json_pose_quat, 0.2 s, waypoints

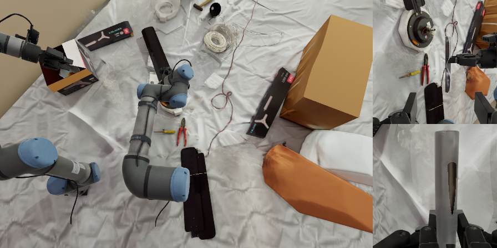R 473 -254 304, 0 64 -77, -1 -77 -64, 22. L 519 88 535, 0 -77 -64, -1 -64 77, 60. Camera -15 -449 1318, 30 0 -95, -1 -100 0
{"right": {"position": [0.473, -0.254, 0.304], "rotation": [0.342, -0.940, 0.002, 0.003], "gripper": 0.022}, "left": {"position": [0.519, 0.088, 0.535], "rotation": [0.422, 0.906, -0.002, 0.001], "gripper": 0.060}}

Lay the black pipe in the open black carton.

{"right": {"position": [0.474, -0.252, 0.307], "rotation": [0.341, -0.940, 0.002, 0.002], "gripper": 0.000}, "left": {"position": [0.520, 0.088, 0.533], "rotation": [0.423, 0.906, -0.002, -0.001]}}
